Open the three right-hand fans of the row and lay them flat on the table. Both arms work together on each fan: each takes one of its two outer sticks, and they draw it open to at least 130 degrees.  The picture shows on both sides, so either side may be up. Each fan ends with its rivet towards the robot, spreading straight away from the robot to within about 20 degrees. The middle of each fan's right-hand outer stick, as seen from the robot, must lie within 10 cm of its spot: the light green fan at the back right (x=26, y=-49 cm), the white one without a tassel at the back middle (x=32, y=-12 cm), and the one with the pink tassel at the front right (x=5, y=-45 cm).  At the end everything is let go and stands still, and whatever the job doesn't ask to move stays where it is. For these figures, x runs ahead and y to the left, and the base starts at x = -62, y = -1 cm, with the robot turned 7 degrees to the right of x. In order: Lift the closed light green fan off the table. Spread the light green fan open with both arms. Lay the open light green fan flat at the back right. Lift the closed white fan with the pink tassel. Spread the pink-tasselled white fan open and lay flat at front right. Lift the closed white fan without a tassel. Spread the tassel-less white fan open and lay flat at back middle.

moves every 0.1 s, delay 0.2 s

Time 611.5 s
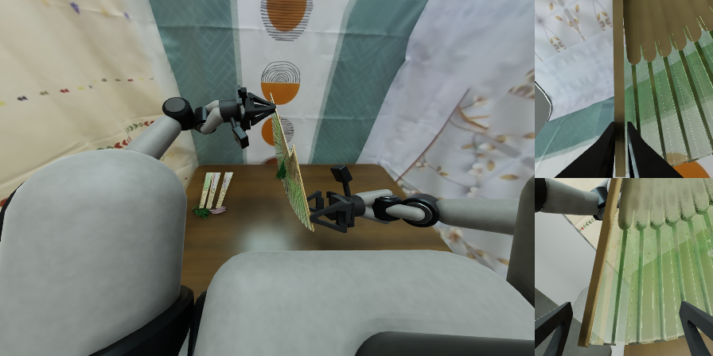C545 R526581301401499488490562578089e621522256 L509539357599499514496592540010e425558283

R506495504 L501503497
R509497504 L501502497
R508498503 L501501499
R507500503
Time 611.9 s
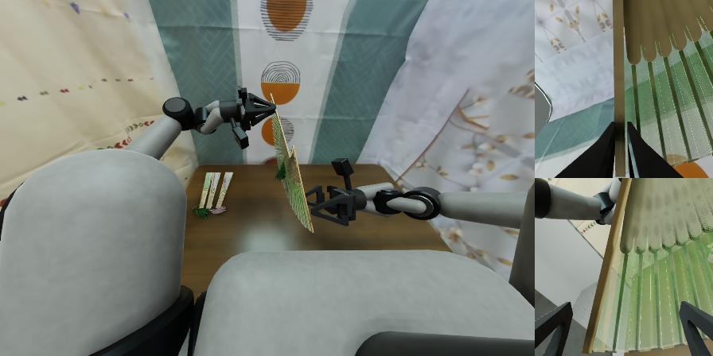C545 R527578303401498486488561578089e620520255 L510540356599499513496592539010e425558283

R506501502
R507502502
R507502501
R506503500
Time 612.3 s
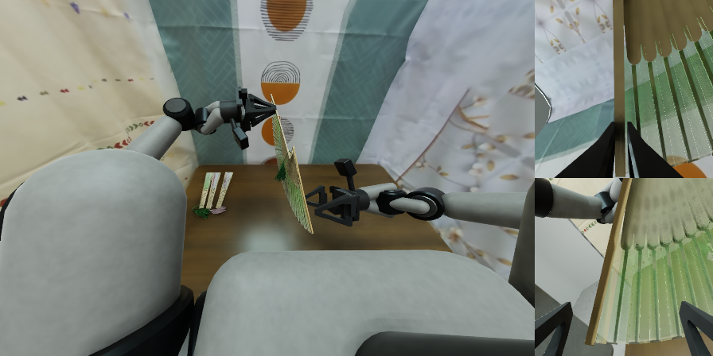C545 R529578303401499486489561578089e620520255 L510540356599499513496592539010e425558283

R505503500
R504501501
R503500501
R502500501
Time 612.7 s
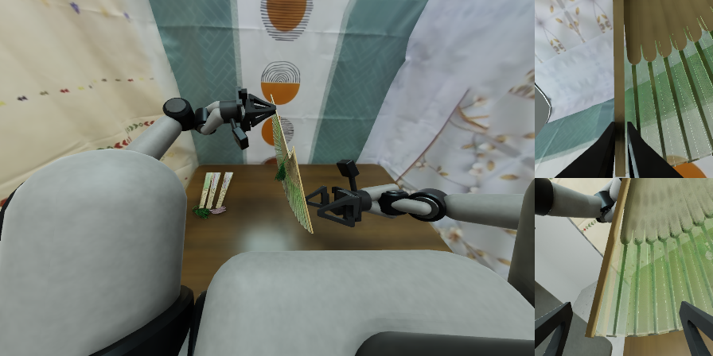C545 R530579303401499487489561578089e620520254 L510540356599499513496592539010e425558283

R502500501
R502500501
hold
hold
hold
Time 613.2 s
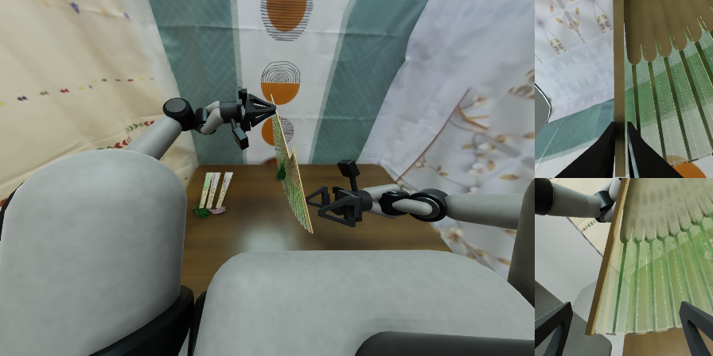C545 R531579303401499487489561579089e620520254 L510540356599499513496592539010e425558283

hold
R500497497496499499460
R500495493492498498460
R499494492489498497460
R497491493490499498469
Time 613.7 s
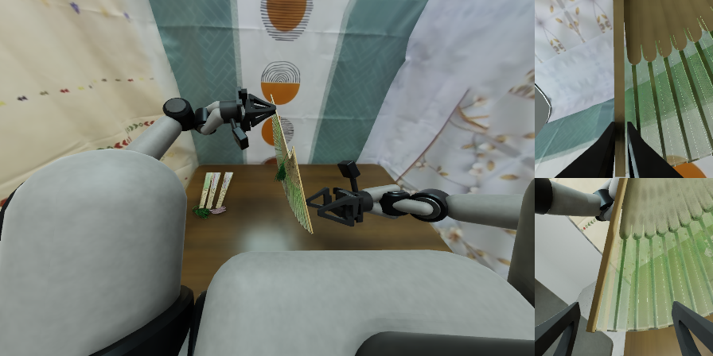C545 R532580302401501486490565575055e620519253 L510540356599499513496592539010e425558283

R498492494491499498485
R499494494492499498495
R498495496494499499500
R497494496495499500500
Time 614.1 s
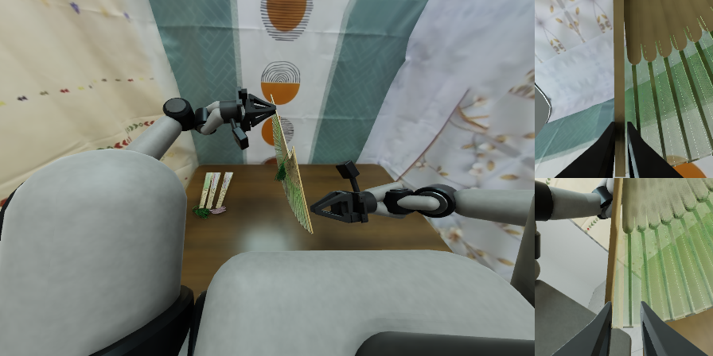C545 R532578299401502485491573567023e620517252 L510540356599499513496592539010e425558283

R497494495495499500500
R498493495494499499500
R498494496495499499500
R498495499
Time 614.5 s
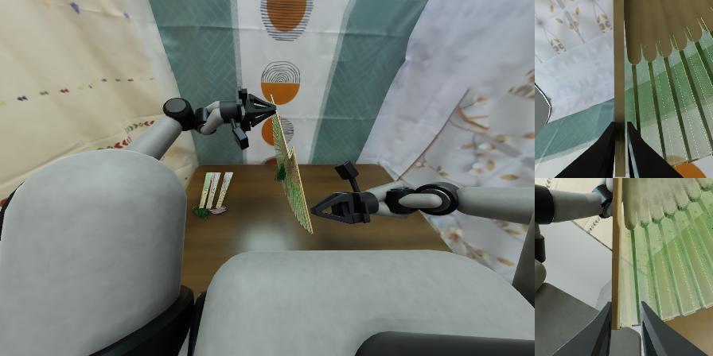C545 R531578298401503483492579561023e620516251 L510540356599499513496592539010e425558283

R498496500
R498497500
R498497500
R498497500
